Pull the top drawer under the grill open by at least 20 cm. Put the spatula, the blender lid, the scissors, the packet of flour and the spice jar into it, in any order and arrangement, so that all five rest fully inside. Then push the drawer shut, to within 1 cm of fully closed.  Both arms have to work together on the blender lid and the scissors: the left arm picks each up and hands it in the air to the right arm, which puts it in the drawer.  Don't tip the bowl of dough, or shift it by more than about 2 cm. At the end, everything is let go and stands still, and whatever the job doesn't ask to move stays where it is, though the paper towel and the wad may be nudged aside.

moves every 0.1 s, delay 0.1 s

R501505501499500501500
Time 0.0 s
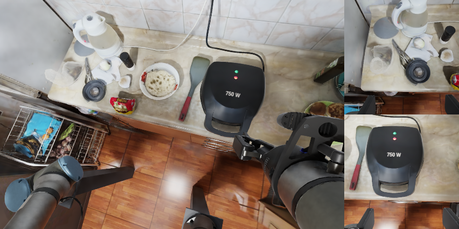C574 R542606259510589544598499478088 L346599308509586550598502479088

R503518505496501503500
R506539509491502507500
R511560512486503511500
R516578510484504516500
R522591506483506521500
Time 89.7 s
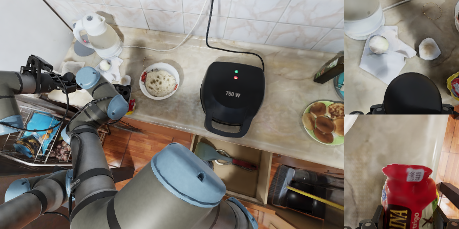C574 R415695312500600500490500401065 L373657329528586542583500444048

R501502499500500500460
R501501499499500500460
hold
R501498499
R500495500
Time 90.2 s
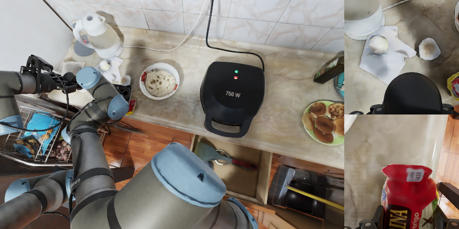C574 R416695312500600500490500401065 L373657329528586542583500444048

R500490500
R500484501
R500481500
R500481499
R502483496
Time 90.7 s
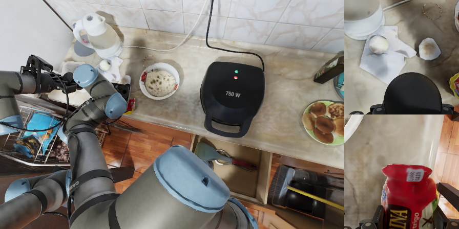C574 R416691311500600499490499401065 L373657329528586542583500444048

R503484494
R503487493
R503490494
R501494497
R500496499
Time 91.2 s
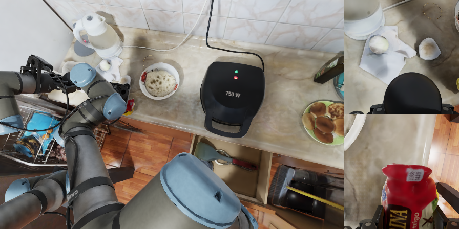C574 R418686309500600499490499401064 L373657329528586542583500444048

R499497500
R499497500
R499497500
R499498500
hold
hold
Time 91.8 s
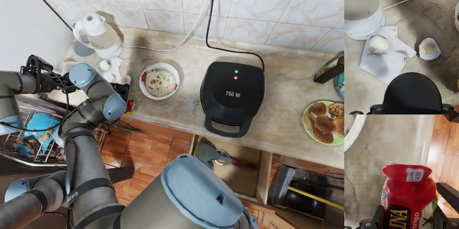C574 R418685309500600500490500401064 L373657329528586542583500444048

hold
R506499499
R521497495
R545495487499500499490
R568494478
R585494467498500499490
R596496457497500499490
R602500446497500499490
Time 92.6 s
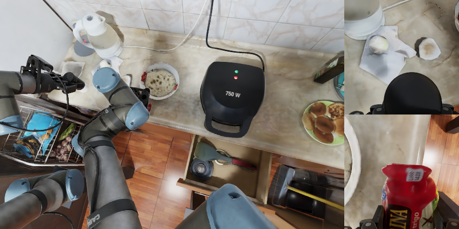C574 R444683300501600498490498401064 L373657329528586542583500444048

R603506436497500500490
R599511428497500500490
R592515424497500501490
R581519424497500501490
R568522428
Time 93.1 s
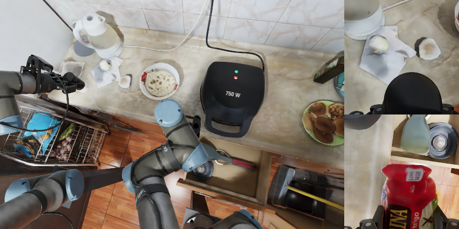C574 R489687269501600493490493401064 L373657329528586542583500444048

R552521437497500500490
R538518451
R523512468
R510506485
R503502496
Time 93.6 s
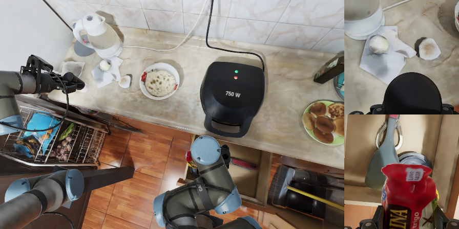C574 R509694246501600490490490401064 L373657329528586542583500444048

hold
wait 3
R505503501
R517511503501501501490
R535522504502502501490
R554534502502504501490
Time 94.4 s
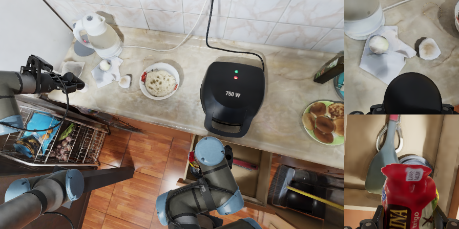C574 R513697247500600491489491401064 L373657329528586542583500444048

R568541495503505501490
R577545485503506501490
R580545472504506500490
R577543461503506499490
R568538454503505499490
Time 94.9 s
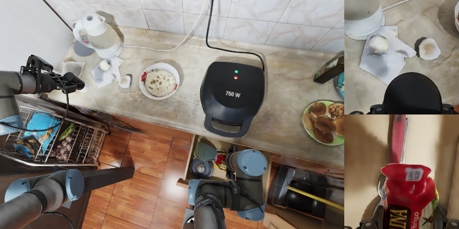C574 R545715241498600497481496402064 L373657329528586542583500444048

R554532453502504499490
R539524459502504499490
R523515472501503499490
R510506487
R502502497
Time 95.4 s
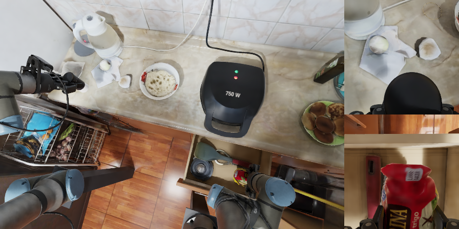C574 R565727224500600500475500403064 L373657329528586542583500444048

hold
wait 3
R500503499
R500506498
R500511496
R500514495
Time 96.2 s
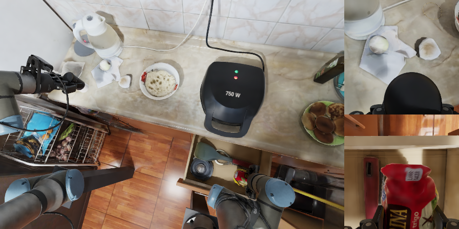C574 R565729224500600500475500403064 L373657329528586542583500444048

R500515495
R501515495
R501514496
R500514496
R500512498
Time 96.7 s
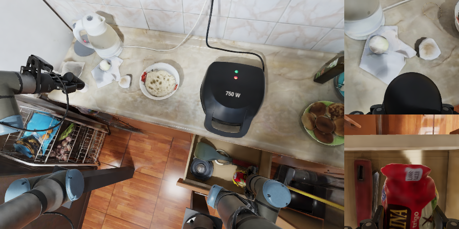C574 R565735222500600500475500403064 L373657329528586542583500444048

R500511498
R500508499
R500507500
R500504500
R500502500
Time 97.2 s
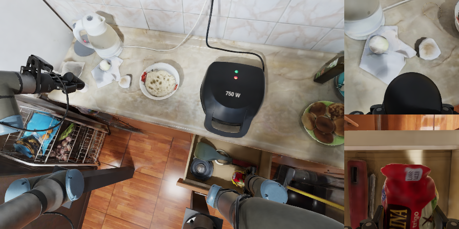C574 R565739221500600500475500403064 L373657329528586542583500444048

R501501501500500500514
R501501500500500500511
R500499500500500500511
R500496500500500500506
R500490500
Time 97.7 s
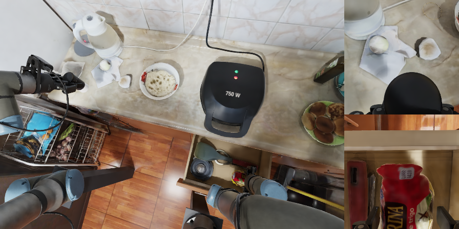C574 R565740221500600500475500403075 L373657329528586542583500444048

R500486500
R500483501
R500484500
R500484500
R500484500
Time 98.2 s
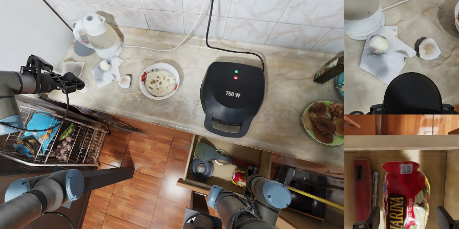C574 R565733221500600500475500403074 L373657329528586542583500444048

R500484500
R501483500
R501483501501500500460
R501483501501500500460
R500484501500500500460
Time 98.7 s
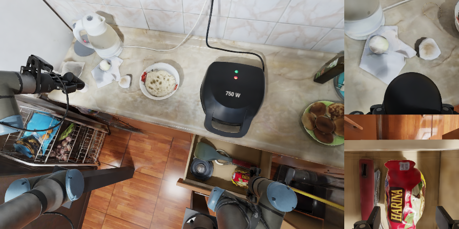C574 R565726221500600500475500403065 L373657329528586542583500444048

R500484501500500500468
R500486501500500500484
R500489501500500500492
R500494500
R501497501
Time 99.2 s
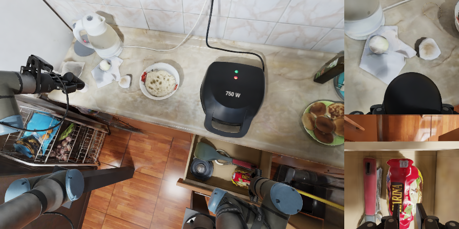C574 R565720221500600500475500403025 L373657329528586542583500444048

hold
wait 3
R501497496501499500500
R503489484502497501500
R504478467504495502500
R502470452505493503500
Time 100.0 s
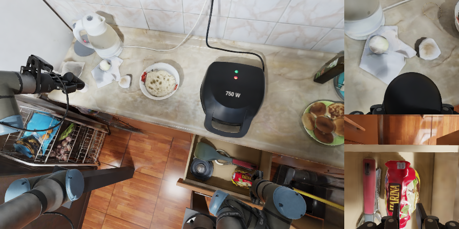C574 R566717218499600501477501403025 L373657329528586542583500444048

R498468445507492503500
R492470443507492503500
R488475448508492501500
R486481459506493500500
R490489474504496500500
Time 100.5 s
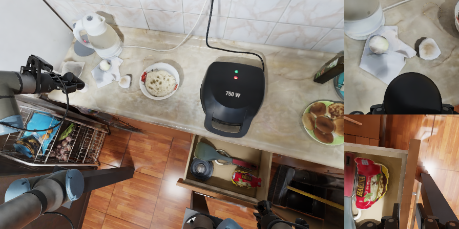C574 R564704194495599511489511401025 L373657329528586542583500444048

R495495489
R498500497
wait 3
R499501500500499500500
R497503498500498502500
R495506497500496505500
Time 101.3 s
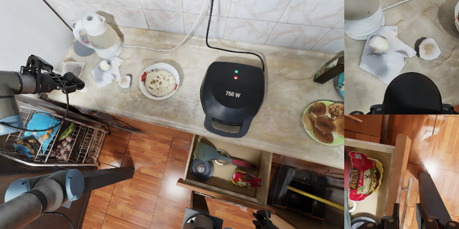C574 R562702189494599513492513401025 L373657329528586542583500444048

R492509495500494508500
R490512495501492511500
R487514494502491513500
R485516494504490515500
R483517494506490516500
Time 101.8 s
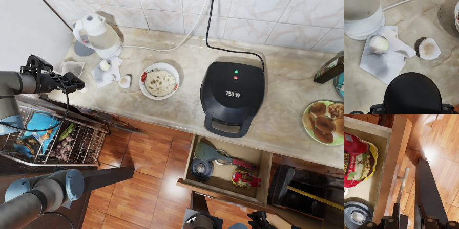C574 R558707187478597513501514401025 L373657329528586542583500444048

R483518494509490517500
R483519496512491518500
R483519497515492518500
R483519499517494517500
R484519500520496515500
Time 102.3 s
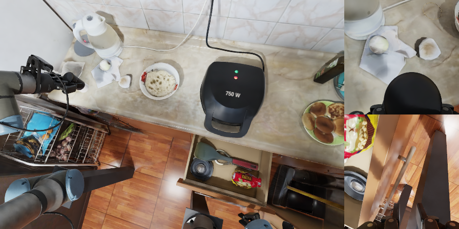C574 R550716185450583524509533406025 L373657329528586542583500444048

R485519501522499514500
R486519502523501512500
R488518503523503510500
R490518504523504508500
R492517503522506506500
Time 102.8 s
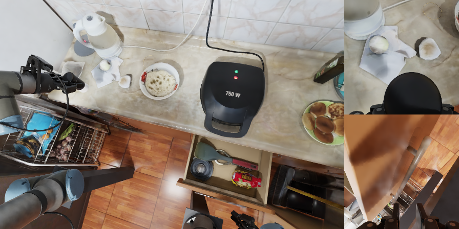C574 R543724186435559549500564423025 L373657329528586542583500444048

R493516503520507504500
R494514503517508502500
R496513503515507501500
R497511502512507501500
R498509502509505500500
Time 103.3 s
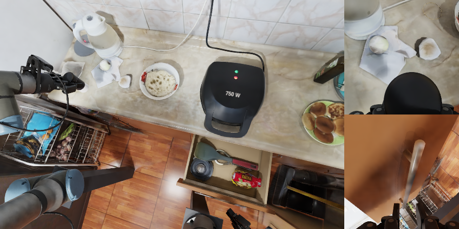C574 R540731187439538570490583446025 L373657329528586542583500444048

R498505501505503500500
R499502501
hold
hold
hold
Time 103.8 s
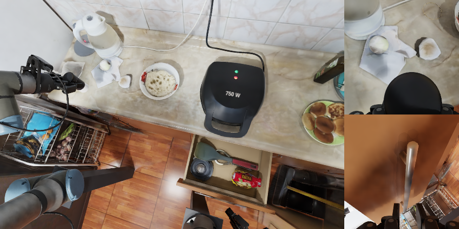C574 R540733188442534574488587451025 L374657329528587541583500444048

hold
L506501500500502500490
L522504500500507500490
L546508499499513500490
L570513495499519500490
L590518487498524500490
L606523476499528500490
L617527463498531500490
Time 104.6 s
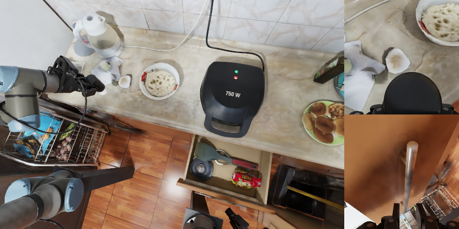C574 R540733188442534574488587451025 L401663326538587531566498425048

L622532448498533500490
L621535434498534501490
L614537421498533501490
L602537413499530501490
L586535413499527500490
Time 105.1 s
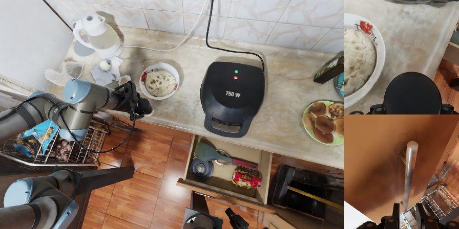C574 R540733188442534574488587451025 L455678299547588506520496402048

L568531420499523500490
L549525435499518501490
L529516458499511501490
L512507481500505500490
L503501496
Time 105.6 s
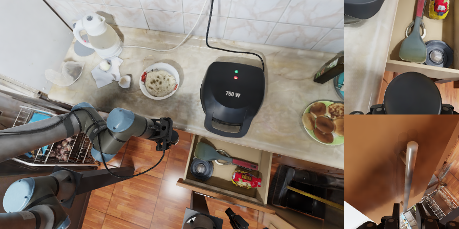C574 R540733188442534574488587451025 L480690270546589491491495401048

hold
hold
hold
L509502497500501500490
L534509491500505500490
L567520479501509499490
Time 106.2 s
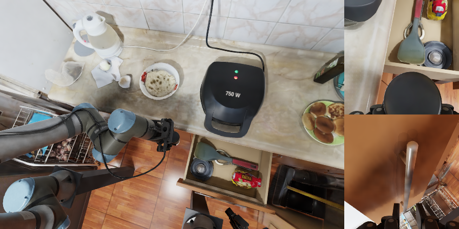C574 R540733188442534574488587451025 L482690268546588490489495401048

L595534462502513498490
L607547442502515497490
L607556426502516497490
L594560417502515498490
L573553423501512498490
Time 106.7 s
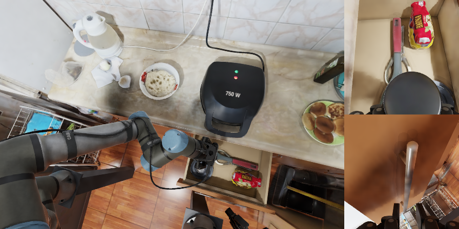C574 R540733188442534574488587451025 L525708246546587483468498405048

L544537446501508499490
L518518475500504500490
L504505494
hold
hold
